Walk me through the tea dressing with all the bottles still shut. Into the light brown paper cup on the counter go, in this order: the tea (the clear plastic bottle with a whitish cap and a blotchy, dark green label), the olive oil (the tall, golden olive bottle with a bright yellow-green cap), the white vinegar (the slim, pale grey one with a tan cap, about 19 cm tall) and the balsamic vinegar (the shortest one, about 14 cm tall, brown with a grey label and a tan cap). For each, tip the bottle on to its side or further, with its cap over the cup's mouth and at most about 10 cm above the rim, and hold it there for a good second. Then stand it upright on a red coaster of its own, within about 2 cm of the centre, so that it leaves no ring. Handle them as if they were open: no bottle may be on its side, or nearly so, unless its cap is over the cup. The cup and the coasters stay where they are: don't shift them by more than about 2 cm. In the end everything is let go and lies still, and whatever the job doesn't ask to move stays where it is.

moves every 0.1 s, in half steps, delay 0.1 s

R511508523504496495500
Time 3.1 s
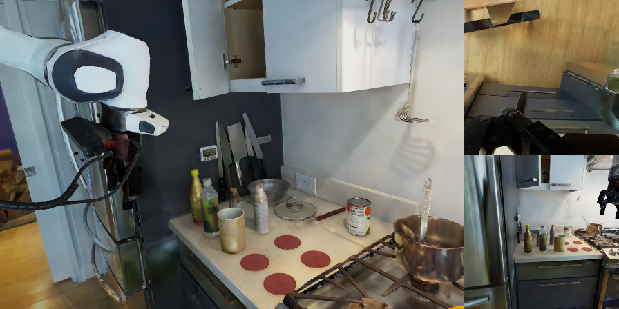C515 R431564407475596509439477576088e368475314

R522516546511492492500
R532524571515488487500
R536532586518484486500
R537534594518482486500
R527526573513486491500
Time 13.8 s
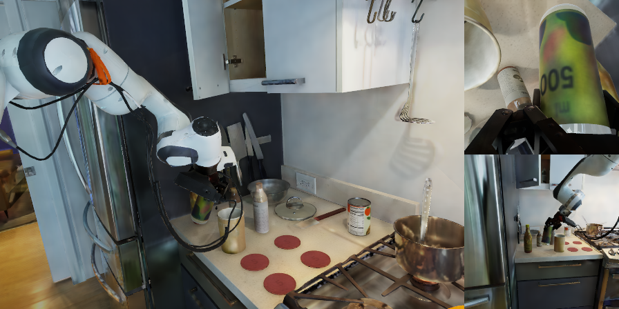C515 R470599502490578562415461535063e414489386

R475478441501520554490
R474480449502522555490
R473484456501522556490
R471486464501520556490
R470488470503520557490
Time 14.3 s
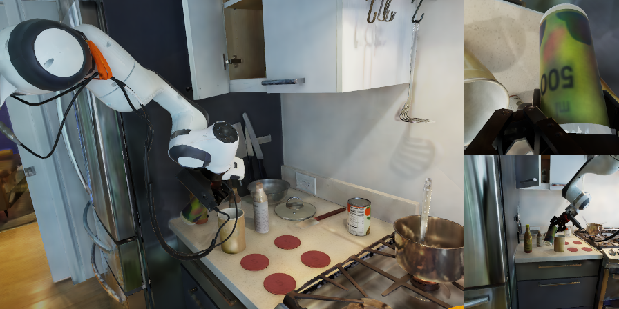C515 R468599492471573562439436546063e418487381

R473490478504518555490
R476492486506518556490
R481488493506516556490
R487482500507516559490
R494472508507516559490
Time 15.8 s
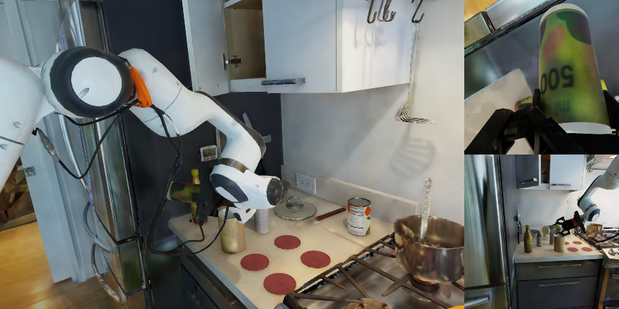C515 R464594487437525574523416549063e435499380

R506472521508506511490
R506472519508504511490
R507474517509504509490
R507480512507504508490
R505490507505504504490
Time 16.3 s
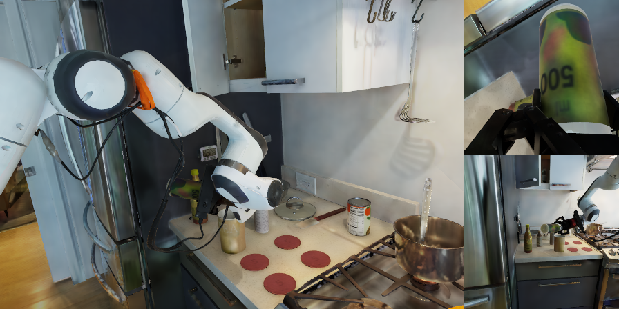C515 R465591489437521575527416547063e436499380

R503498504
hold
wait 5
R500504500495500491490
R499510502493500483490
R499518502487500467490
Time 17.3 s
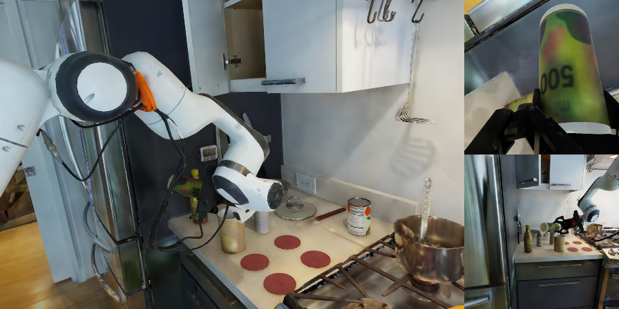C515 R465590490438519576529416545063e436500380

R497528501483500454490
R494528499479498443490
R494526495479498439490
R495524487478498436490
R499524479478500436490
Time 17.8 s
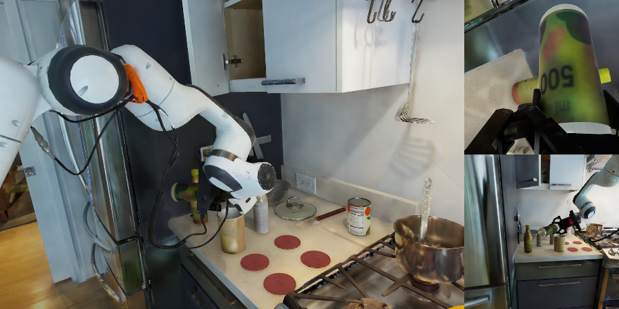C515 R467595495446539574510415552063e431497382

R508518475478500436490
R513514473480498437490
R526496475480498437490
R536482477481498435490
R550460480481498435490
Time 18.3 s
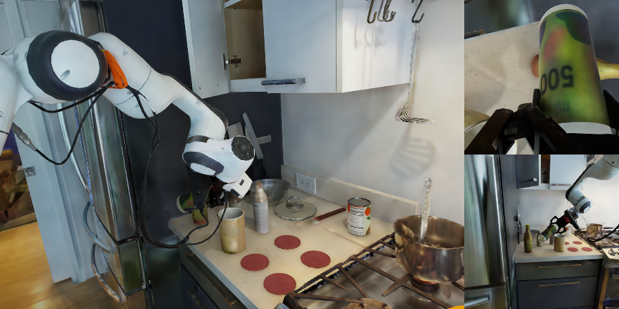C515 R470598496464563569483423561063e422491383

R559444480482498436490
R575422479483498438490
R589406477483500438490
R601398476486500442490
R607396477487502445490
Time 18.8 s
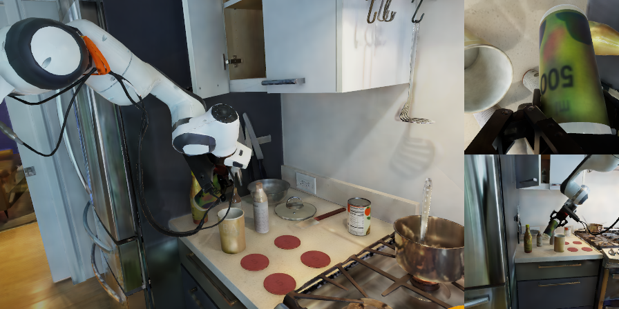C515 R482589496489578562457440568063e416487381

R605414476489500450490
R603430475489500454490
R589448477491500460490
R592464476490500462490
R594476477491500460490
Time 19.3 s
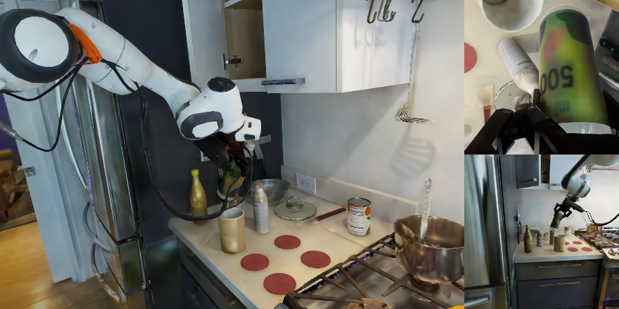C515 R500577492509582556444457571063e414485380

R595484479491500460490
R597502483489500459490
R601516485486498460490
R596522489486498460490
R593534492486496460490
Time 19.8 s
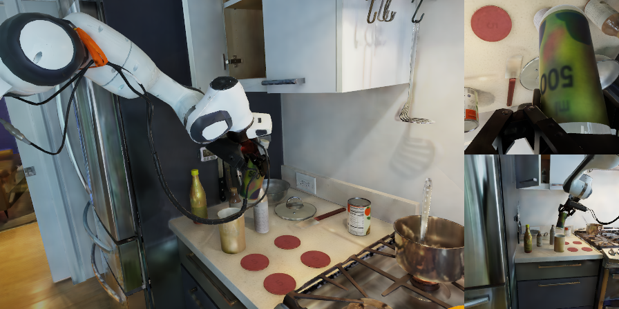C515 R515578486524583551440471575063e416487382

R589542496488496461490
R583548498488494461490
R577556502487492463490
R572560504489492463490
R569560505488492465490
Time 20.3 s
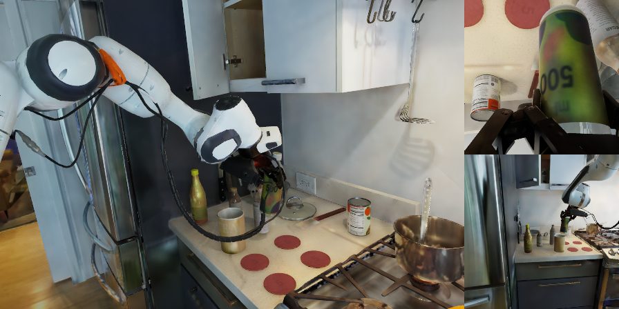C515 R527590483537582545438485577063e421495388

R561562507491492469490
R553558510492492471490
R543534512494492475490
R532526516497490479490
R523518516498490481490
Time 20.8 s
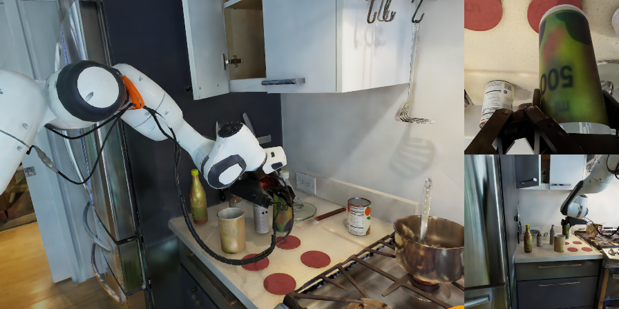C515 R534605482544580540438495578063e425505395

R520504514499490484490
R518492513499490484490
R516480512498490486490
R516474512498490486490
R514472511498490486490
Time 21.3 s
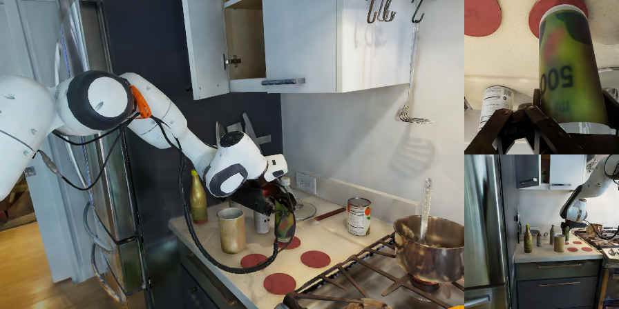C515 R535610482545579541438495578063e428508396

R514474509498492486490
R510480507499492488490
R505500503499496493490
R502514501
R501524498
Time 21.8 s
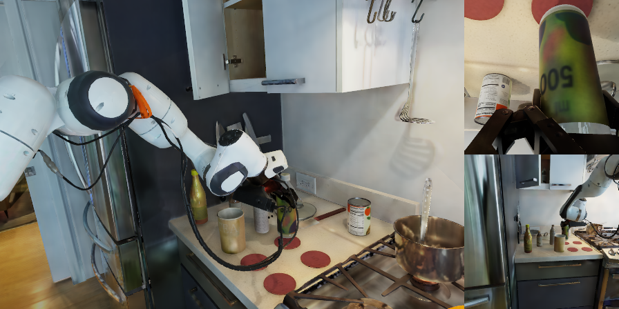C515 R537607484548577542435499576063e428508396

R500522500
R502520501
R502518501
R504518502
R504520502
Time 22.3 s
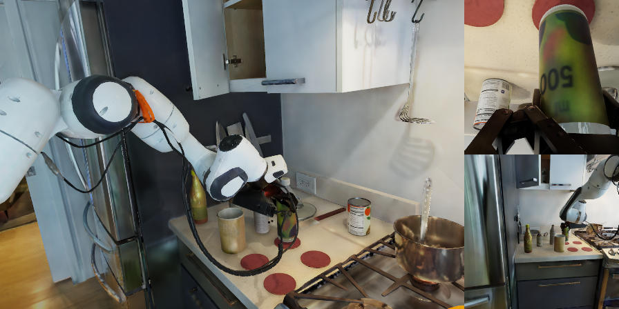C515 R536611483548577542435500576063e429510396

R504520502
R502514501
R501508503
R501504503
hold
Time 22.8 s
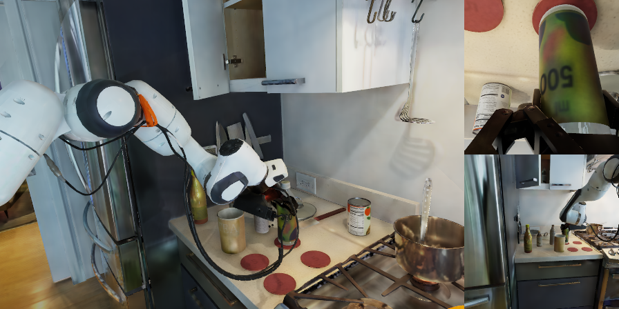C515 R537614483548577542435500576063e430512397

hold
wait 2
R502502501501500498526
R500500500501500498526
R500500500500500500526
R498502499499500502518
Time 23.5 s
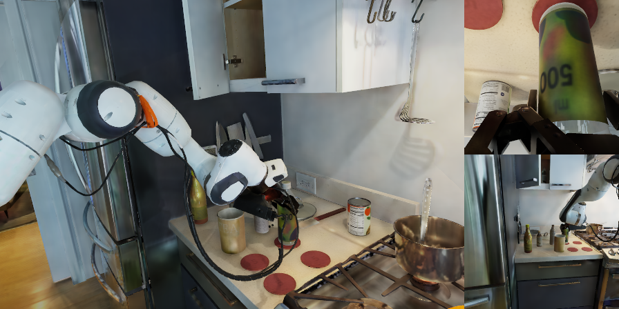C515 R537613484549576542435500576076e430512397

R487490489499500502509
R477476480
R465458467
R452442457
R434428448
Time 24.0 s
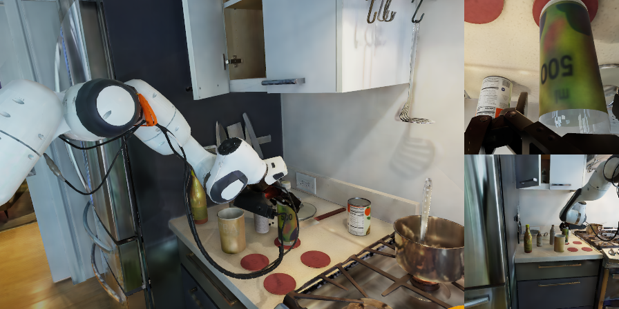C515 R537611484550575543435500576089e429510396

R417418442496498505500
R398424448496494505500
R384434455496492505500
R387452458496492505500
R383468470496492505500
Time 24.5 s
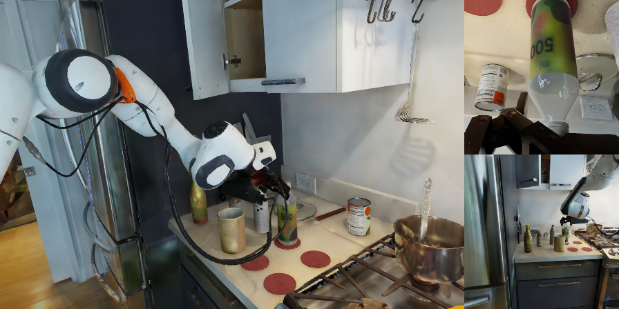C515 R527597481549575545433500574089e422498391

R383478479496490503500
R382484487496488503500
R382490496496488503500
R384492501496486503500
R386494505497486501500
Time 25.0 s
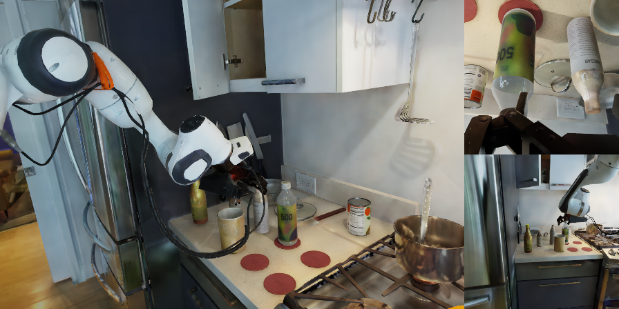C515 R510594484545575548427500569089e415490387

R387496507499486502500
R389500508499486502500
R391502509497486501500
R395502511497486501500
R396502512497486501500
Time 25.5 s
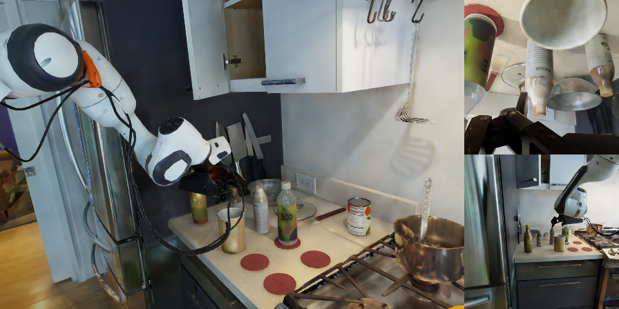C515 R491594491540575553421500561089e410488386

R398502513499486502500
R400504514499488502500
R402506514499488502500
R403506517497488501500
R405508522499488502500
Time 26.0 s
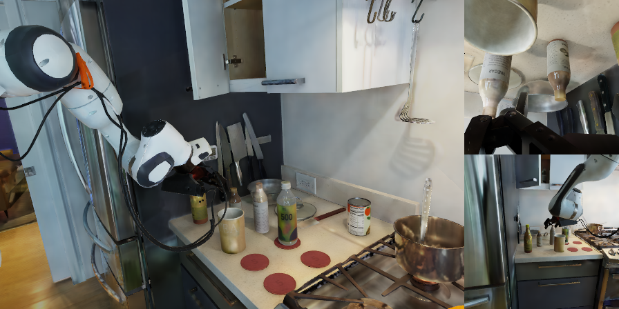C515 R474595500535575557415500553089e405487388

R409510527500488500500
R414514530500488500500
R424520537500488500500
R435524542500490500500
R449524546500492500500
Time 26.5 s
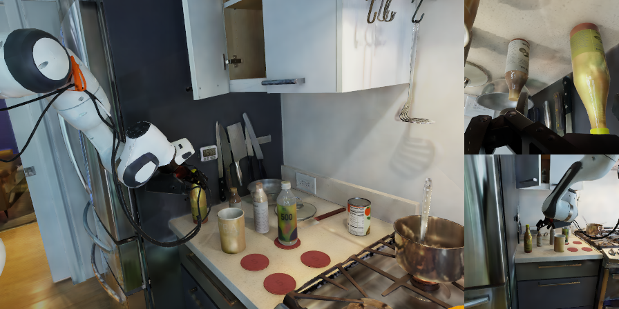C515 R457596508529574560410500543089e401488390

R460522545
R475522543502498501500
R484520537e498524528
R494518530502500501500
R498516523
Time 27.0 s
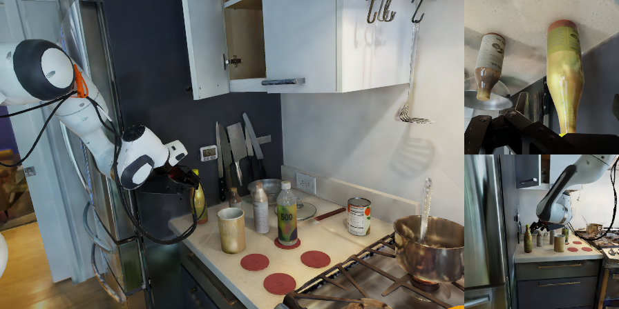C515 R450598516526574562407501538089e400491394

R499514520
R500512518
R498512517501502503500
R496514518
R496514513
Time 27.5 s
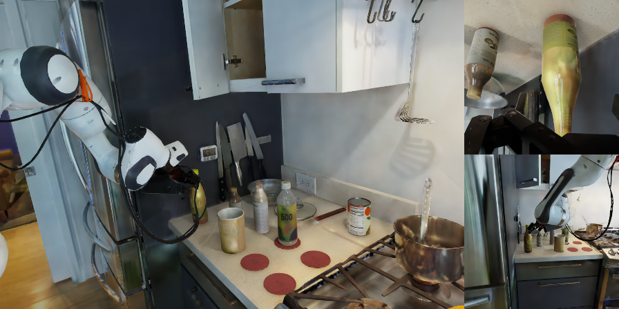C515 R450599520526573563407502536089e400494396

R496512507
R496510503500504504500
R496508500500504504500
R494508499500504504500
R495508497500504504500
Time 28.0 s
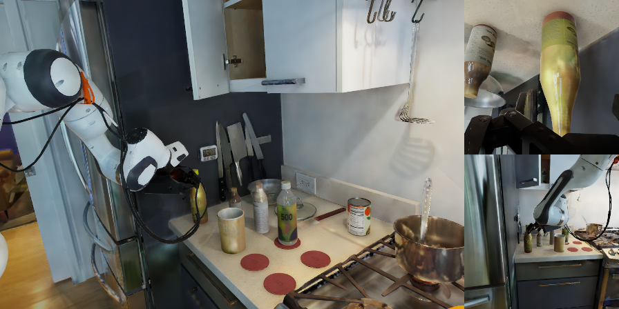C515 R450600522526573564407502536089e400495398

R496508498
R496506498
R497504496
hold
hold
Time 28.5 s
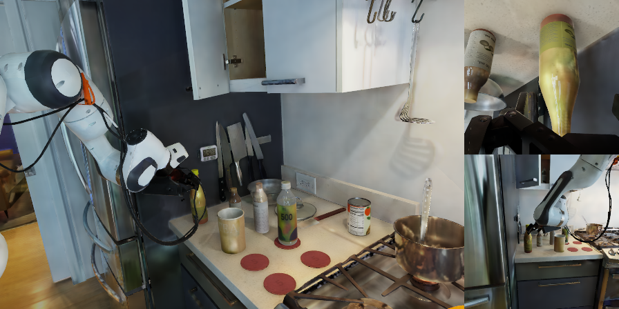C515 R449601522526573563407500538089e400496398

hold
R507518512
R513536528
R522556546
R530570561
R529562559
R534566563
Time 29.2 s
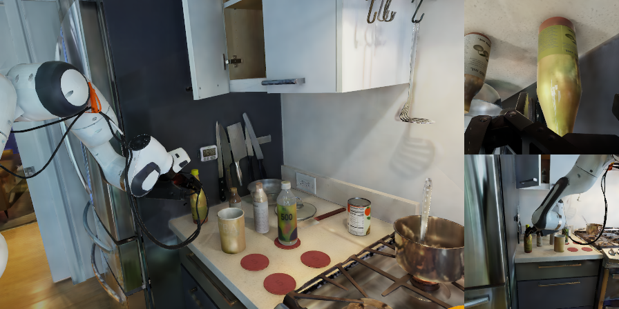C515 R450608526526573563407500537089e401501403

R534566568
R532560567
R530556561
R525536545
R518520531
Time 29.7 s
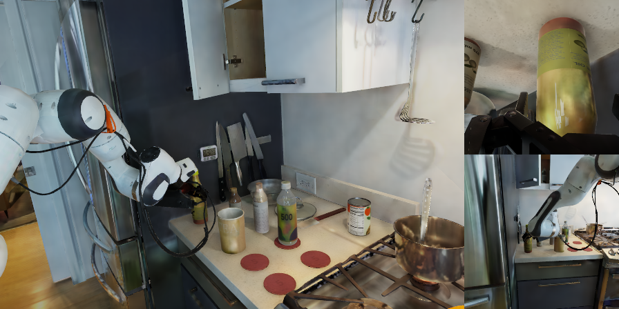C515 R454619535526573563407500538089e404514410

R515508520
R510500512
R510498507496500503460
R509500504497500501460
R506500501499500502460
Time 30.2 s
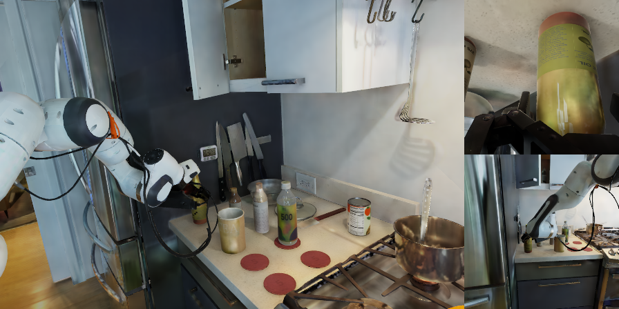C515 R456620538526573563407500537080e404518412

R501504498500500500460
R498504499500500500460
R496506498500500500460
R497482496500500500460
R497460496500500500460
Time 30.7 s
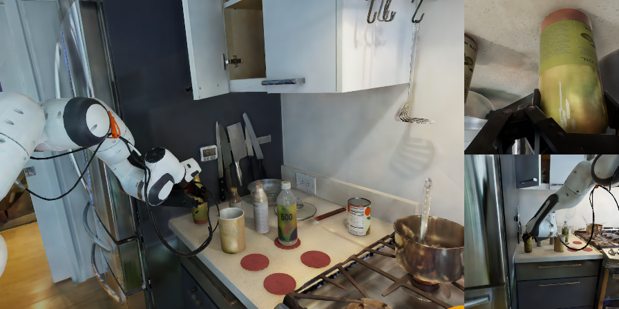C515 R456620538526573563407500538063e404518412

R497428496
R497394496
R497396496
R493408496
R491432491
